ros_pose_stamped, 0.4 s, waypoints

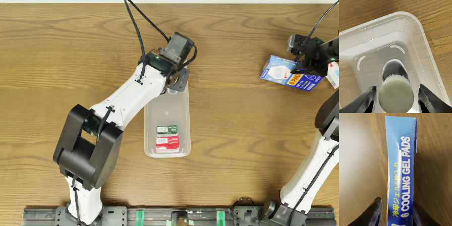R 443 -360 110, 9 41 -91, 96 -29 -3, 28. L 410 19 101, 39 -13 -91, -33 -95 -1, 41. Camera 30 35 893, 32 -1 -95, 0 -100 1
right_pose: {position: {x: 0.4428, y: -0.3601, z: 0.1100}, orientation: {x: -0.786, y: -0.581, z: -0.162, w: 0.139}}
right_gripper: {position: 0.0278}
left_pose: {position: {x: 0.4104, y: 0.0194, z: 0.1010}, orientation: {x: 0.964, y: -0.162, z: 0.207, w: 0.031}}
left_gripper: {position: 0.0407}

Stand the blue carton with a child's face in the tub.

right_pose: {position: {x: 0.4504, y: -0.3620, z: 0.1554}, orientation: {x: -0.783, y: -0.584, z: -0.174, w: 0.125}}
right_gripper: {position: 0.0253}
left_pose: {position: {x: 0.4139, y: 0.0188, z: 0.1328}, orientation: {x: 0.964, y: -0.157, z: 0.213, w: 0.033}}
left_gripper: {position: 0.0395}
